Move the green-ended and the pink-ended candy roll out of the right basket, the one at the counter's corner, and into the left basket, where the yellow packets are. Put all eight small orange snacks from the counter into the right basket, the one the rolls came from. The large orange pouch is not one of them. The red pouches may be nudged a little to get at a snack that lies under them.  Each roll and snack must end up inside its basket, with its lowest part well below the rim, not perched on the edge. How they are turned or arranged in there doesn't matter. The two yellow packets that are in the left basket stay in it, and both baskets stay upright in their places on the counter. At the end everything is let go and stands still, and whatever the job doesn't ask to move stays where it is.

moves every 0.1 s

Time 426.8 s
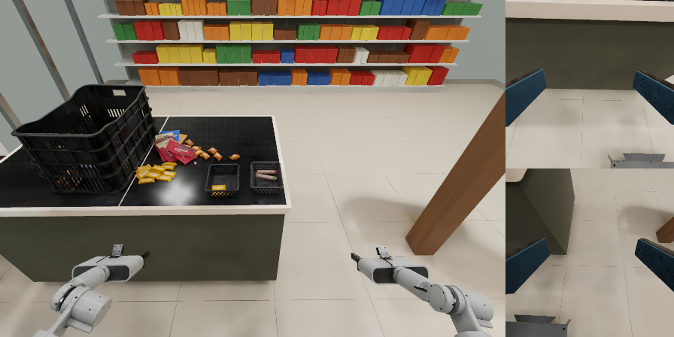C539 R598700365498568573600500503094e604646238 L389700368499567574600500502094e385645242 E500539

L505489498490505505500 B500500501
R503499500 L508476499481510510500
R502499500 L510471500475516511500
L510468501471519511500
L514464500473520509491
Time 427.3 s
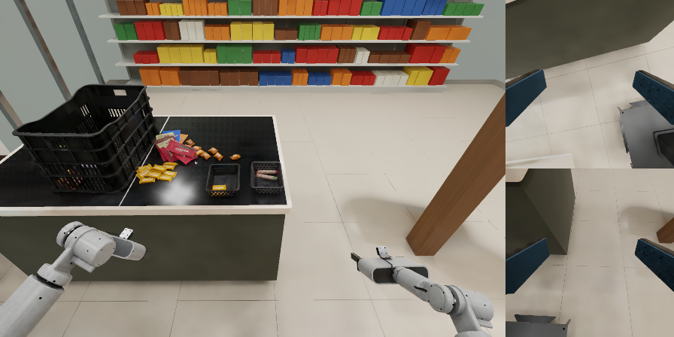C539 R598700365498568573600500503094e604646238 L394692365500590543597511477094e377638267 E500539

R502500500 L515457501476520507491
L522452499482526507460
L526448498487533506460
L527450498488533504460
L526455496488532503467
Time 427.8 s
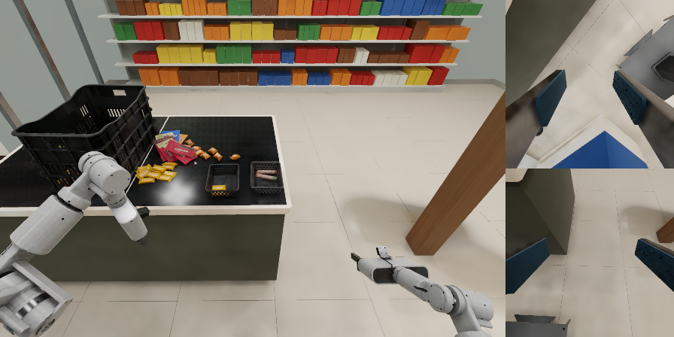C539 R598700365498568573600500503094e604646238 L409667361501600506564504423043e380615300 E500539

L520463500493522501480
L513473501496512500493
L506486501498506500500
L501495502
L499497502
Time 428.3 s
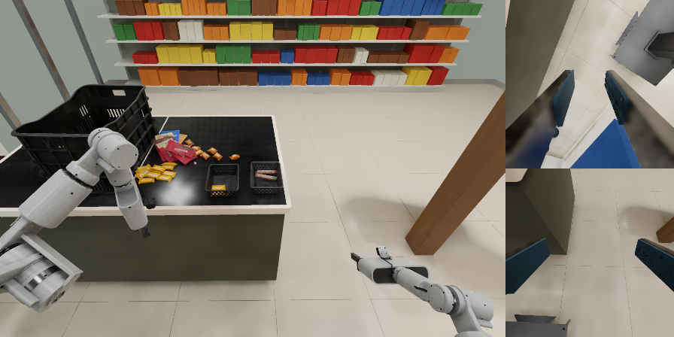C539 R598700365498568573600500503094e604646238 L414658361501600500550499413032e384605308 E500539

L498498502
L499498502
L499498502
L499498501
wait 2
B504503495
B508505489
B512508485
B515509482
B516510481
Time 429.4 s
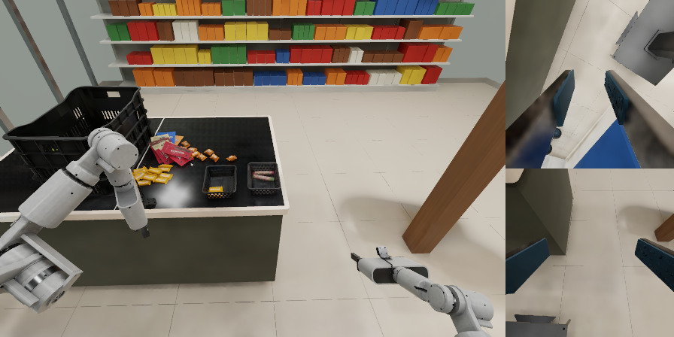C539 R598700365498568573600500503094e604646238 L414658361501600500549499413032e384605307 E500539

B516510480
B516510479
B516511479
B516511479
B516511479
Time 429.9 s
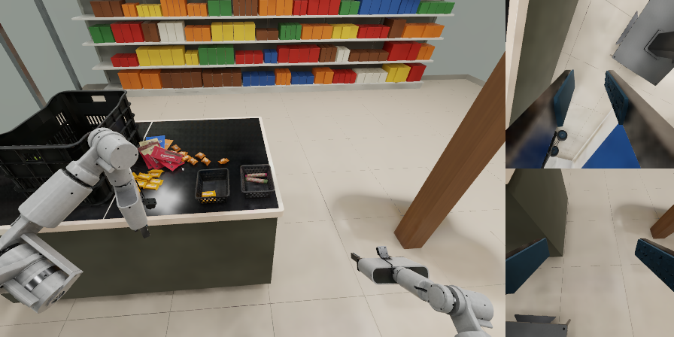C539 R602696368498568573600500503094e608641241 L418654364501600500549499413032e388601310 E500539

B516510480
B516510480
B516510480
B516510479
B516510479
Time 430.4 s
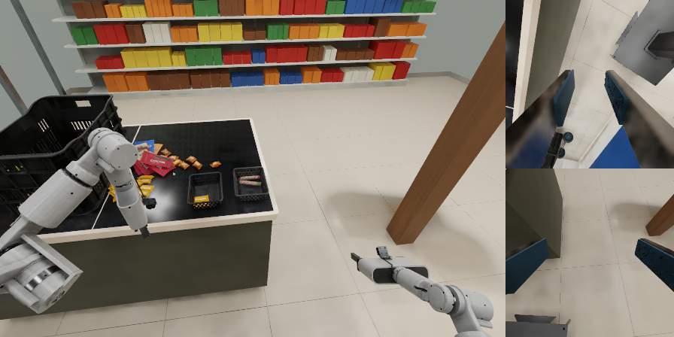C539 R603698368498568573600500503094e608644240 L419656364501600500549499413032e389603311 E500539

B516510479
B516511479
B516511479
B516511480
B516511480
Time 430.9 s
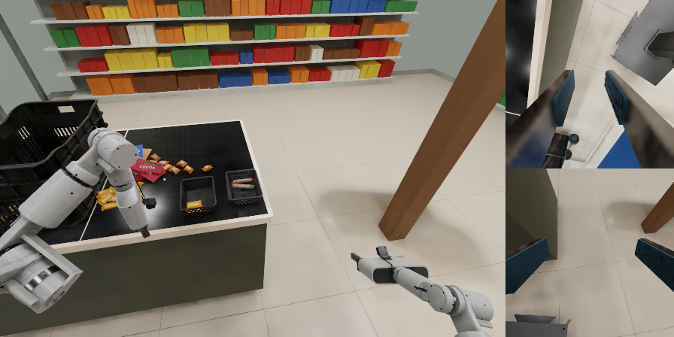C539 R602693368497568573600500504094e609639241 L418651362501600500550499414032e389598308 E500539

B516510479
B516510479
B516510479
B516510479
B516511480
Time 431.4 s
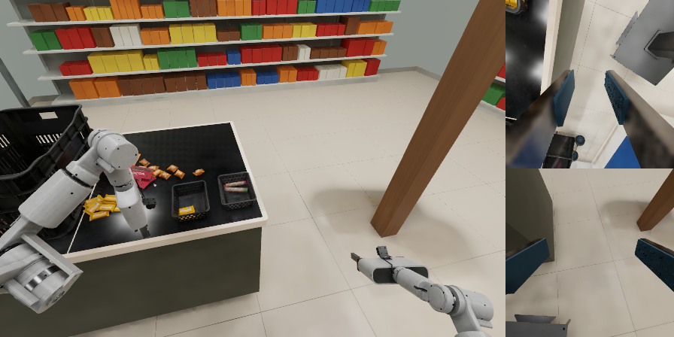C540 R602699372498568573600500503094e608645245 L418657368501600500549499413032e388604314 E500539

B516511480
B516511480
B516510479
B515510479
B515510479
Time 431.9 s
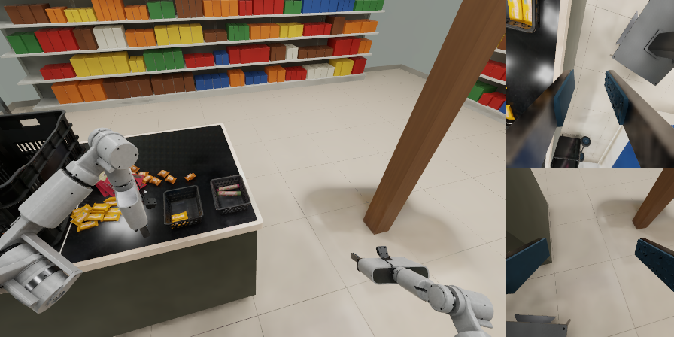C539 R601695367498568573600500503094e607641240 L417653364501600500549499413032e387600310 E500539

B515510479
B516511480
B516511480
B516511480
B516511479
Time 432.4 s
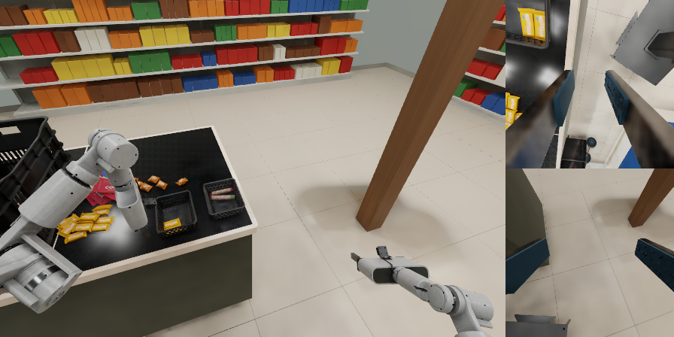C540 R604698370497568573600500504094e610644243 L420656365501600500550499413032e390603312 E500539

B516510479
B516510479
B516510479
B515511479
B515511480
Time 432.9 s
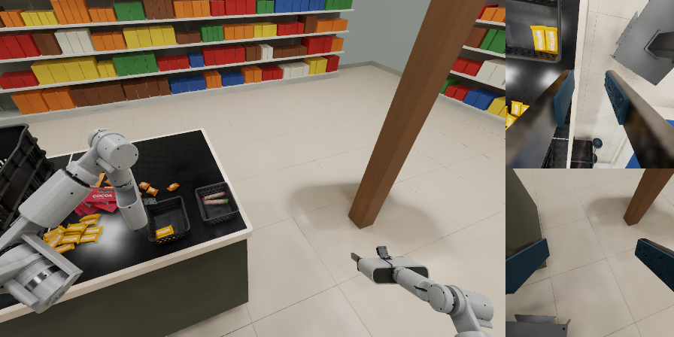C539 R603698369497568573600500503094e609644242 L419656364501600500550499413032e389603311 E500539

B515511480
B516510480
B516510479
B516510479
B515511479
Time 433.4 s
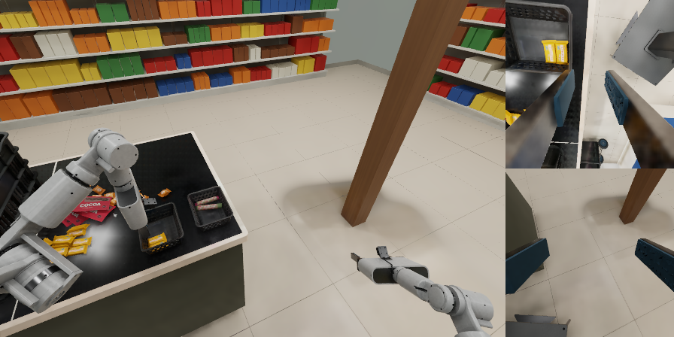C539 R598700369498568573600500503094e603646242 L414658366501600500549499413032e384605313 E500539

B515511479
B515511480
B516511479
B516510479
B516510479
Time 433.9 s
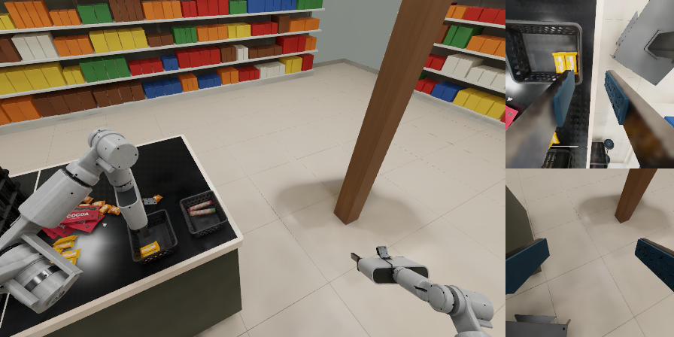C539 R605693366497568573600500504094e612639238 L421651360501600500550499413032e391598306 E500539

B516510479
B515511480
B515511480
B515511480
B515511479
